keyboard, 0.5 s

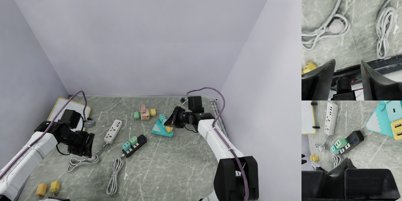R 89 670 444, -63 61 48, 72 69 6, 0. L -304 707 290, 21 96 19, 96 -16 -24, 48. Camera 864, 1 74 67, 100 -1 0

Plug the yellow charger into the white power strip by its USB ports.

L> a107 f49 s45 k18 q17 j7
